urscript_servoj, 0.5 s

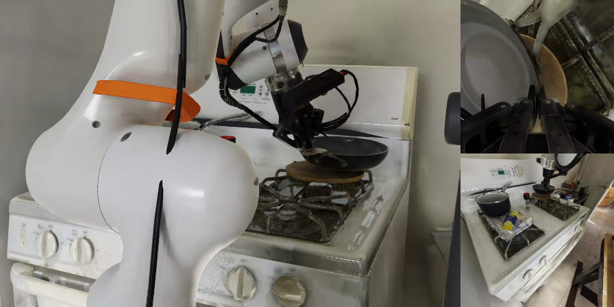R joints -17 20 12 -104 -29 137 -29, 694 -117 101, 24 -28 -93, -61 70 -37, 6. Camera -481 -205 358, 95 22 -22, 22 -98 0
servoj([-0.3019, 0.3516, 0.2137, -1.8164, -0.5105, 2.3936, -0.5005])
rq_move(239)

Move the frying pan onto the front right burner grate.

servoj([-0.3062, 0.3078, 0.2160, -1.8205, -0.4821, 2.3637, -0.5421])
rq_move(255)
